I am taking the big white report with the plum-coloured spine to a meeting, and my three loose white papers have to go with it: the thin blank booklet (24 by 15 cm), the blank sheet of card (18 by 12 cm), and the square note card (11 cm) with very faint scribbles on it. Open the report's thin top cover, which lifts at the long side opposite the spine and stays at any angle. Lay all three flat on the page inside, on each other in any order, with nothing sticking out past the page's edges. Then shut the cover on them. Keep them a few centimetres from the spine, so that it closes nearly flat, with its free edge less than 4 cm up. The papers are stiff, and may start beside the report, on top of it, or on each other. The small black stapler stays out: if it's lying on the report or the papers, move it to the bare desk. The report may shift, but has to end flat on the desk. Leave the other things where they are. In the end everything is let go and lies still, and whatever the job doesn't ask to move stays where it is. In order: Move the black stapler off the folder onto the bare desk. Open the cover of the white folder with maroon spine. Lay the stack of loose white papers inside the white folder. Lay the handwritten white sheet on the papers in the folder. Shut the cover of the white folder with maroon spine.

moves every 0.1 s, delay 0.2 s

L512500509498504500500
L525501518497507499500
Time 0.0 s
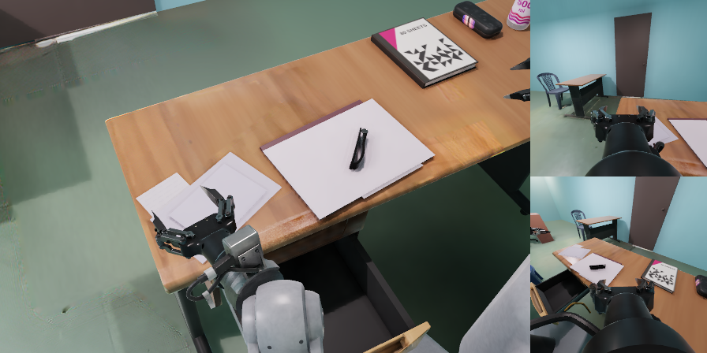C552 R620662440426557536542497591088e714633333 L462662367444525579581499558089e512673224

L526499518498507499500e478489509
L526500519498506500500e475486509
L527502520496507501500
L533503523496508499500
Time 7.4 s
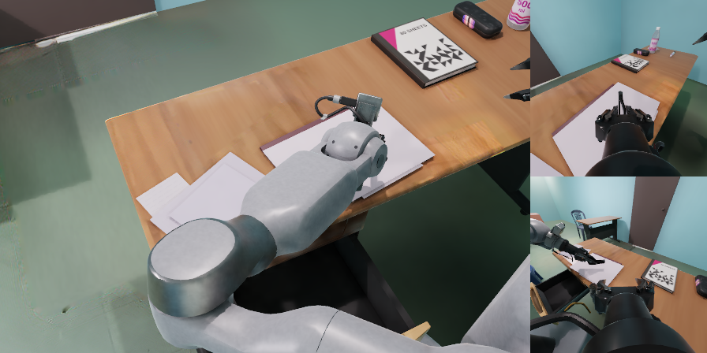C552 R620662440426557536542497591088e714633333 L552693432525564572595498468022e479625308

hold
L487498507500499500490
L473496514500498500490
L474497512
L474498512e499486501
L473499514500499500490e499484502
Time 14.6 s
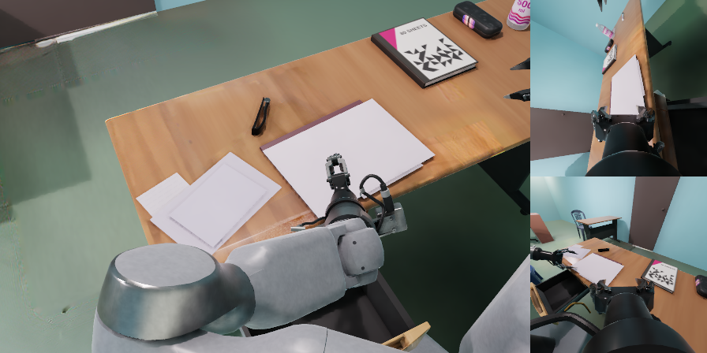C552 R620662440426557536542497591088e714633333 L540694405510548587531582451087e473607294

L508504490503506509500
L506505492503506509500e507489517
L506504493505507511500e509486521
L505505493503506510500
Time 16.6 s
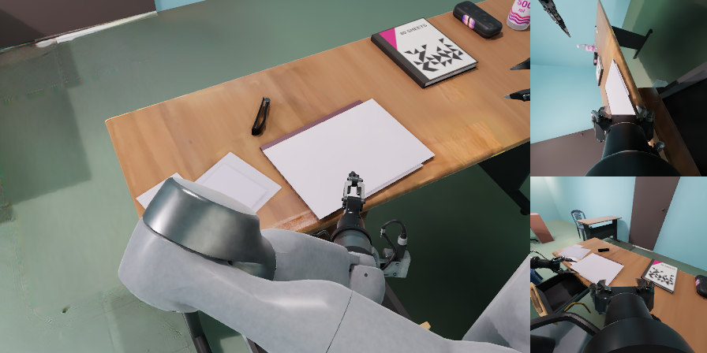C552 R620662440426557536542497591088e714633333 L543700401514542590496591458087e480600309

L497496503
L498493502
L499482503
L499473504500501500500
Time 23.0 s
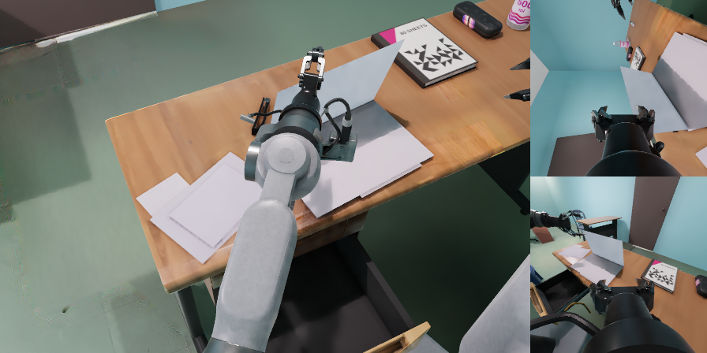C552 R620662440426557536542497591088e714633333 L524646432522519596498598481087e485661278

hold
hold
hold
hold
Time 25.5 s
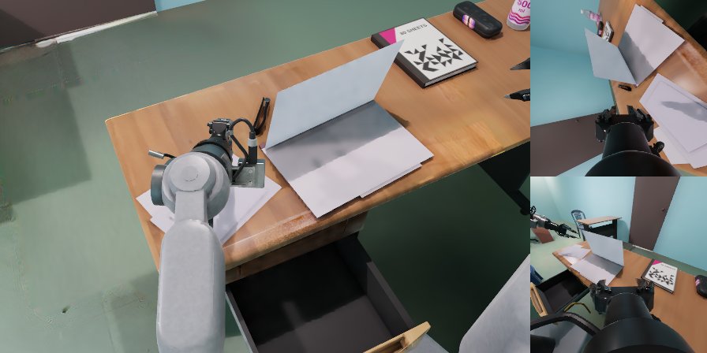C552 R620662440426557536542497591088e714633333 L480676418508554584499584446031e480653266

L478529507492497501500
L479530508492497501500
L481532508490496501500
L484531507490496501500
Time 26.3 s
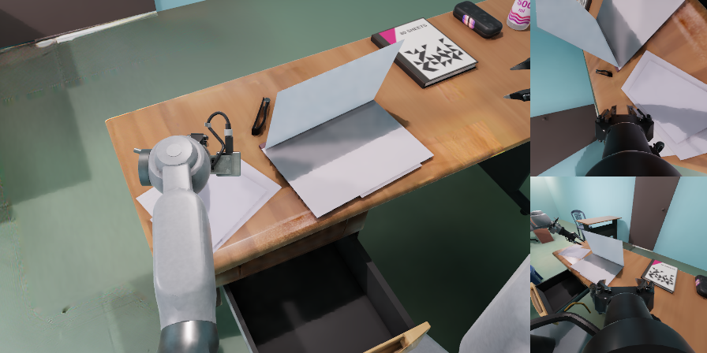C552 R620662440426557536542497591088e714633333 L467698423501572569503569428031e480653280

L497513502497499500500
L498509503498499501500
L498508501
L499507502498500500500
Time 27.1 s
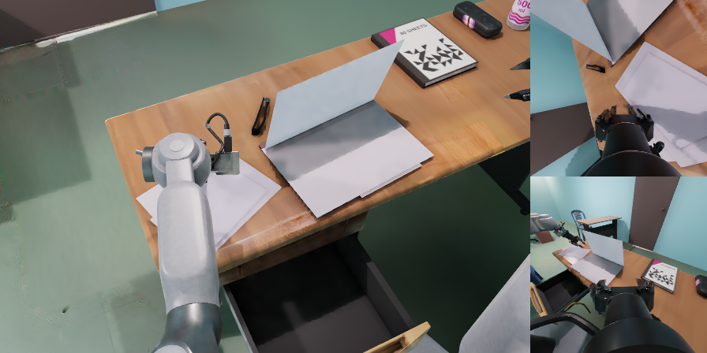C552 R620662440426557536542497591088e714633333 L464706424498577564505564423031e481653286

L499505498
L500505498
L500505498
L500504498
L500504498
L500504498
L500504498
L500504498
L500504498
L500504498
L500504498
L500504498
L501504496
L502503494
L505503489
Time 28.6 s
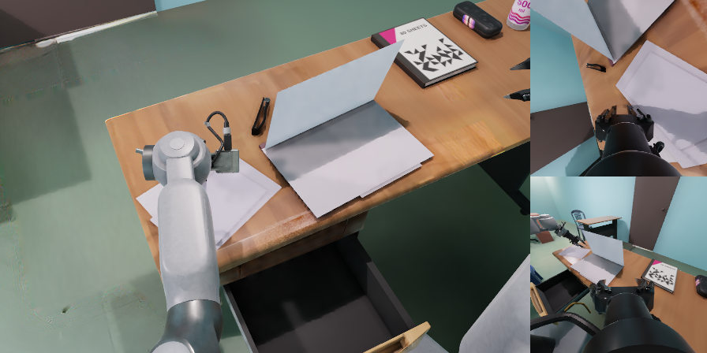C552 R620662440426557536542497591088e714633333 L464706425498577564505564423030e481653287

L506503486
L508503483
L510503481
L513503478
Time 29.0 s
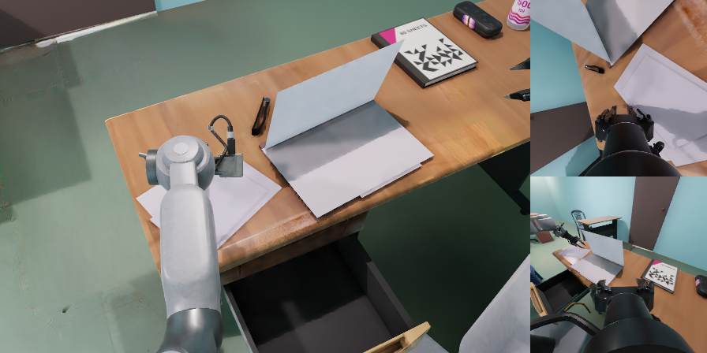C552 R620662440426557536542497591088e714633333 L466706421498577564505564423030e481654282

L515503476
L515503474
L515503474
L515503475
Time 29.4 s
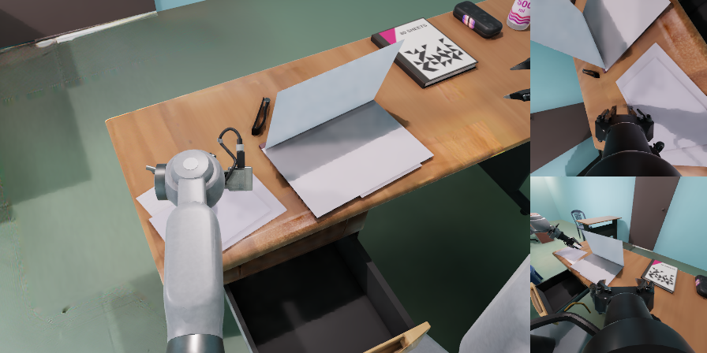C552 R620662440426557536542497591088e714633333 L471706413497577564505564423029e481655274

L515503476
L512503481
L509503485
L505496491
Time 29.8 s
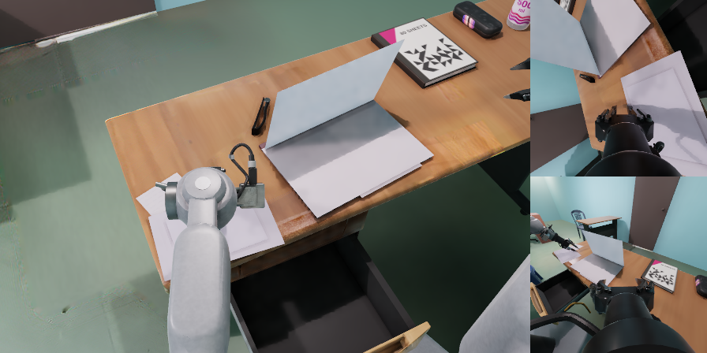C552 R620662440426557536542497591088e714633333 L476706405497577564505564423029e480655266

L502490495
L503481487505499501500
L503473478511498502500
L507482467511499501500
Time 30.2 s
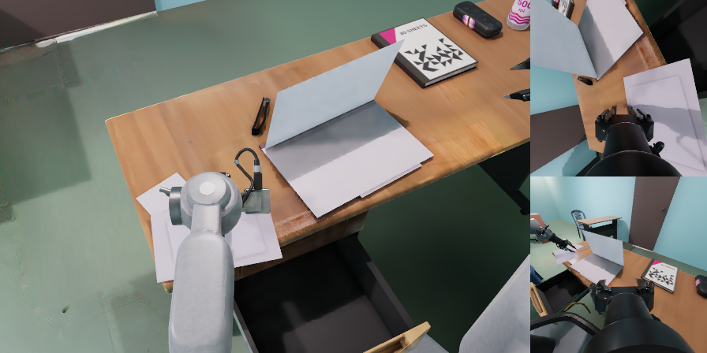C552 R620662440426557536542497591088e714633333 L478703401497576565505565425029e481654259

L510489465511499501500
L510492463511499501500
L508496474507500501500
L507498474507499500500
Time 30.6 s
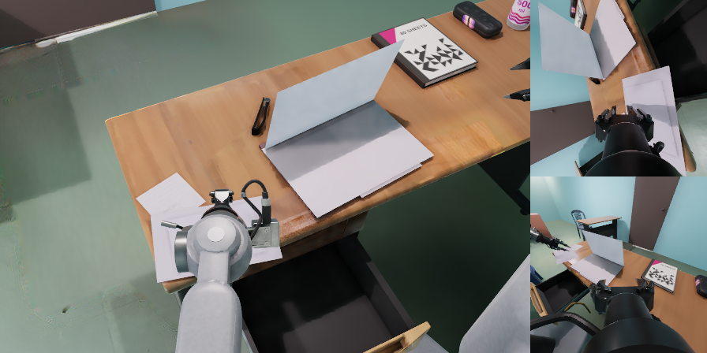C552 R620662440426557536542497591088e714633333 L480698390495565576505576435029e483651243

L508497470510499501500
L509502461509499501500
L508502474506499500500
L507503474507499500500
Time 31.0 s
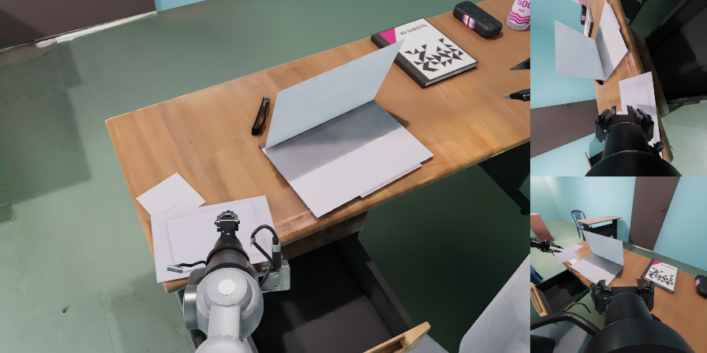C552 R620662440426557536542497591088e714633333 L483697377493553584505585447029e488643225

L507501470510499501500
L508509460509499501500
L508508473506499500500
L508511474507499500500
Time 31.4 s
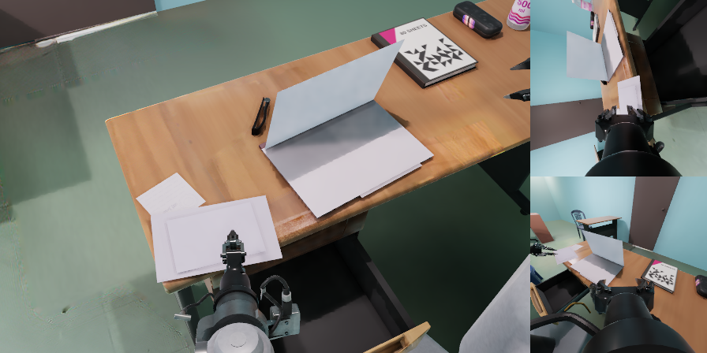C552 R620662440426557536542497591088e714633333 L485696368491543590505590457029e492635215

L508508471513499502500
L506516469510498501500
L506518474511498500500
L505514478516498501500
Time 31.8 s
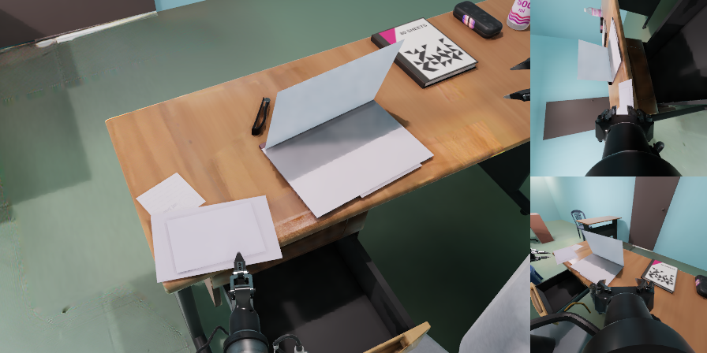C552 R620662440426557536542497591088e714633333 L488699357489528595503596472029e494630210

L504521486517497501500
L501521495517497501500
L498514508510498500500
L495510514
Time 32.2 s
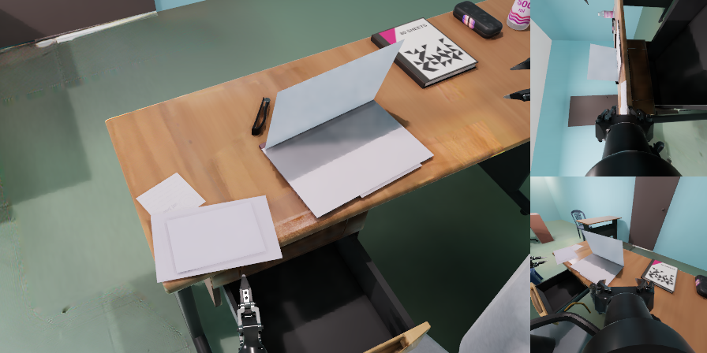C552 R620662440426557536542497591088e714633333 L491704351486501599502600499029e498639210

L495500517
L496498515
L496497512
L497497510
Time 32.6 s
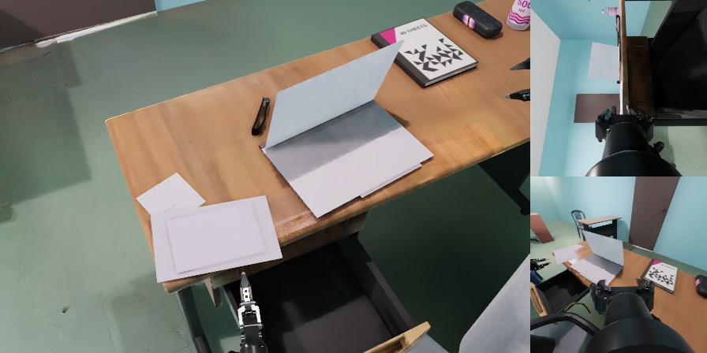C552 R620662440426557536542497591088e714633333 L490708356485501599503600500029e500648213

L497497509
L497498509
L497498509
L497497508
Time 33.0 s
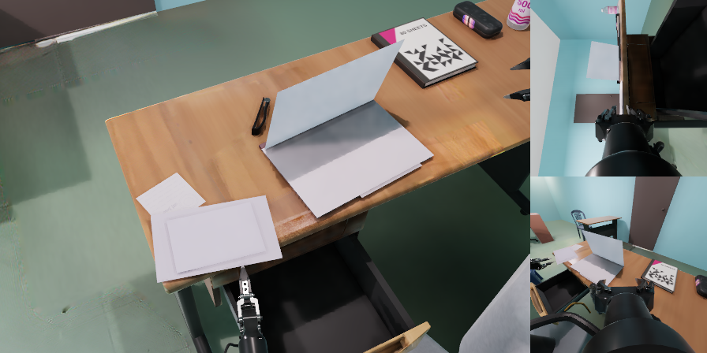C552 R620662440426557536542497591088e714633333 L489708359485501599502600500029e500651215

L498496505
L498496503
L498497502
L498497502
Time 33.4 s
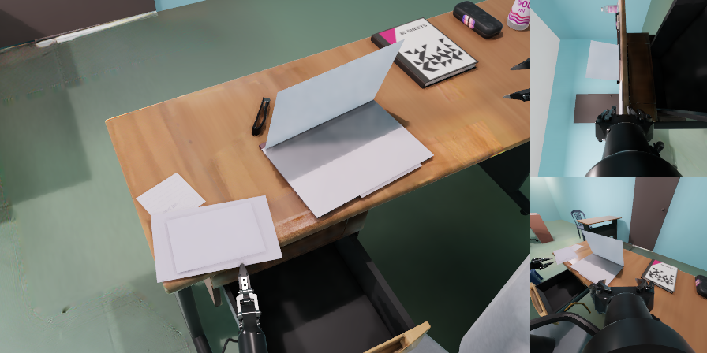C552 R620662440426557536542497591088e714633333 L489709360485500599502600500029e500652216

L499496502
L499497501
hold
hold
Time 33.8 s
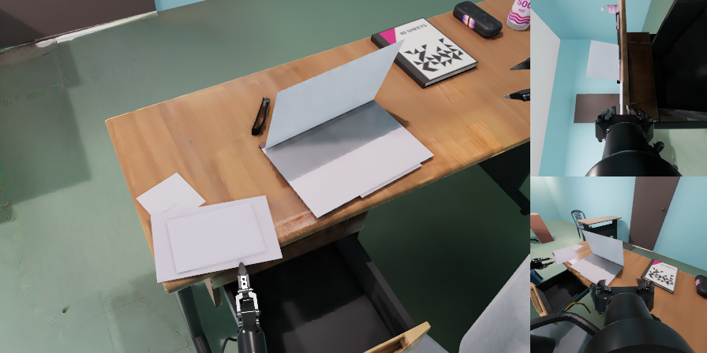C552 R620662440426557536542497591088e714633333 L489708361485500599502600500029e500652216

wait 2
L502500503500505500500
L504500506500510500500
L501500506500510501500
L500502505499509501500
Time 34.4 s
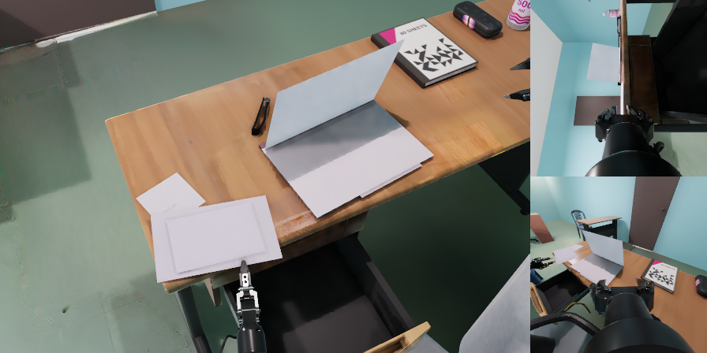C552 R620662440426557536542497591088e714633333 L490707362490499600503600501029e499652217

L502502505499510501500
L502502505500510500500
L500501503500506500500
L500502501
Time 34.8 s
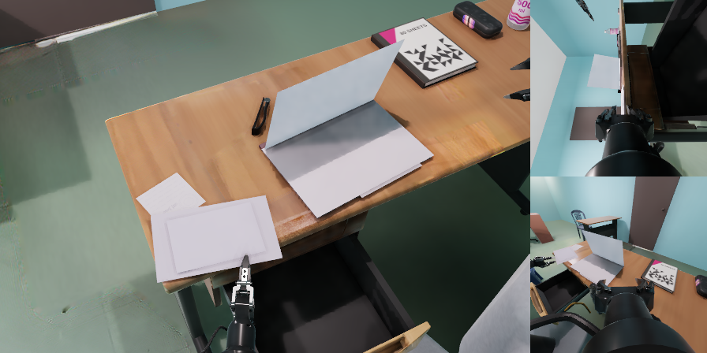C552 R620662440426557536542497591088e714633333 L491707364507500600502600500029e497652219

L501502500
L501502499
L502502500
L502502500
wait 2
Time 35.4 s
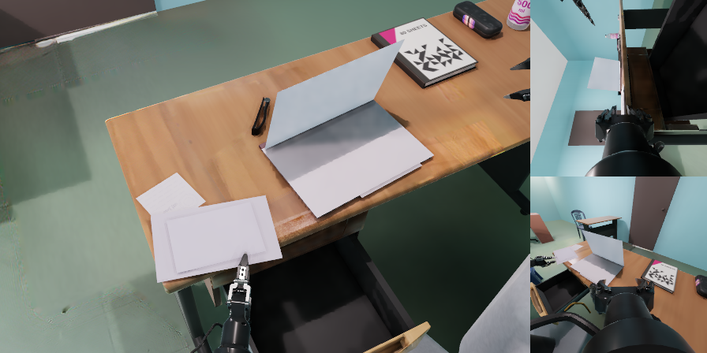C552 R620662440426557536542497591088e714633333 L491707365509500600502600500029e496652220

hold
L500500500500500500471
L500500500500500500471
L500501500500500500481
hold
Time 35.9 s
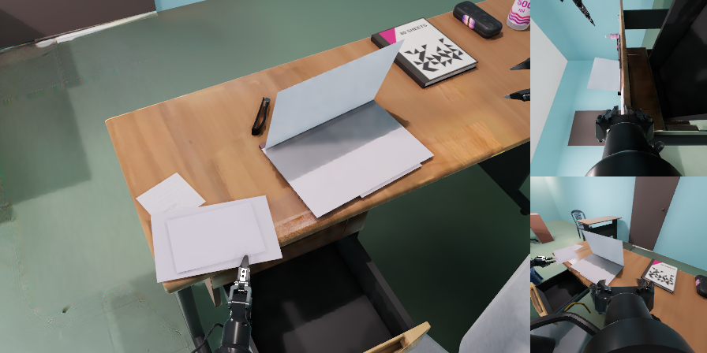C552 R620662440426557536542497591088e714633333 L491707365509500600502600500002e496652220

L501500500500497500500
L502499501500494500500
L506500501500491499499
L506499502500489499499
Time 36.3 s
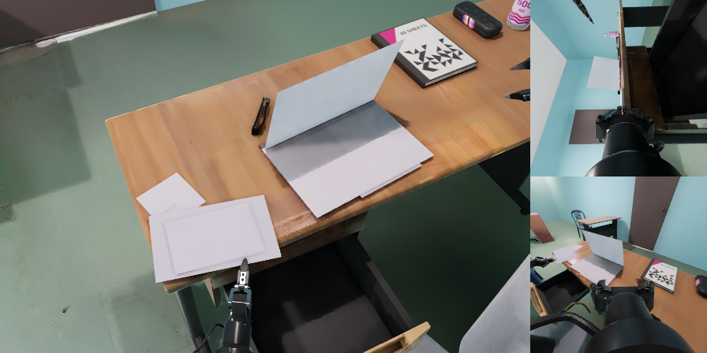C552 R620662440426557536542497591088e714633333 L491708365504500600501600500002e497653220

L509499502500488499499
L509498502501487499499
L509499503501488499499
L508499503500489499499
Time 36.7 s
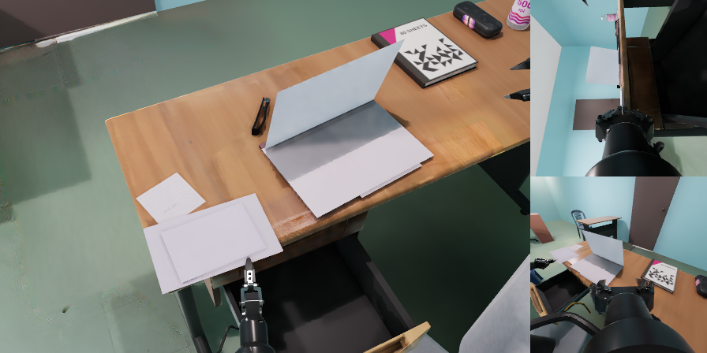C552 R620662440426557536542497591088e714633333 L492708366486500599501600500002e500655218

L506499502500491499499
L506499501501493499499
L503500500501496499499
hold
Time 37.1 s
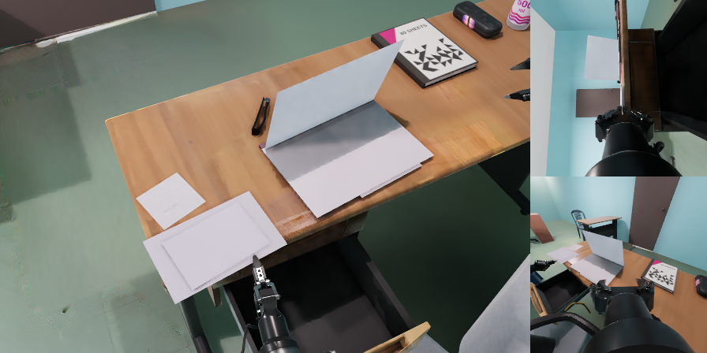C552 R620662440426557536542497591088e714633333 L495708367473500596501600501002e503660219

hold
hold
L499499499500499500529
L499499499500499500529
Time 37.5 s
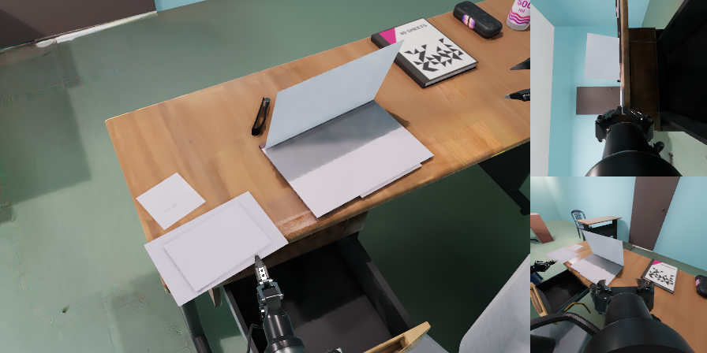C552 R620662440426557536542497591088e714633333 L495708367473500596502600501002e504661219

L492500494500504500523
L483500488500509500507
L469501483499511502500
L469500485499510502500
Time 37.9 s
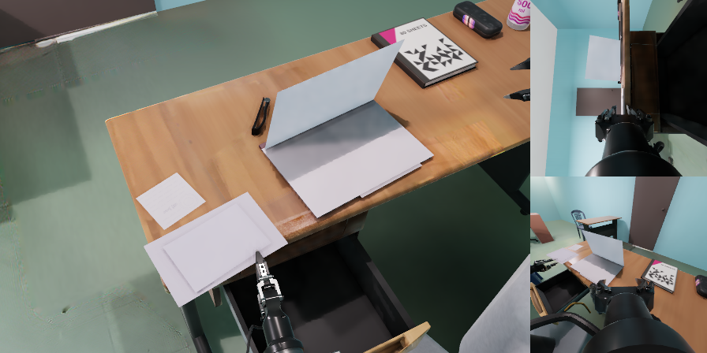C552 R620662440426557536542497591088e714633333 L495708365477499597503600502029e503659218

L471500488499508502500
L481500493500505501500
L483500495500504501500
L486500496499505501500
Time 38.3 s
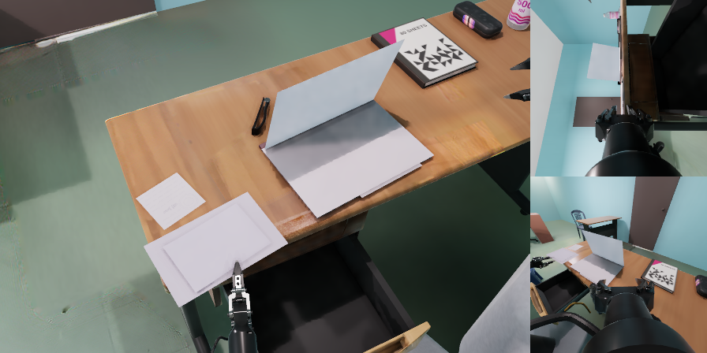C552 R620662440426557536542497591088e714633333 L485708360491499600503600501030e498651216

L484499496499504502500
L487499497500503502500
L490500498500503501500
L490500498500503501500
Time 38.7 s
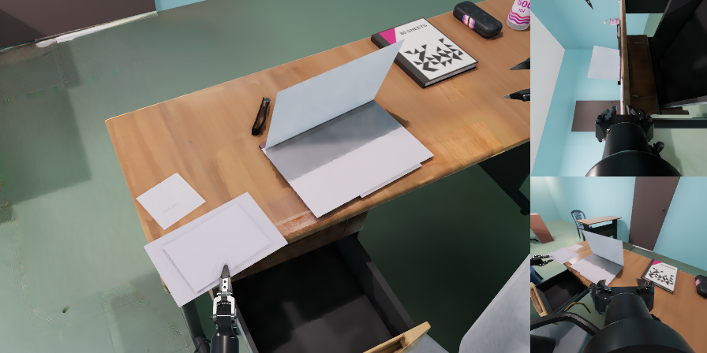C552 R620662440426557536542497591088e714633333 L481708359497500600503600500030e497649217

L490499498500503501500
L490499498
L492499499500501501500
L495499499
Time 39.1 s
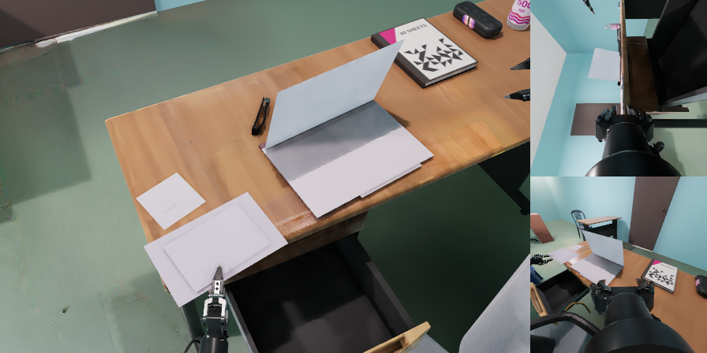C552 R620662440426557536542497591088e714633333 L478708358502500600503600500030e496649218

L497499500
hold
hold
hold
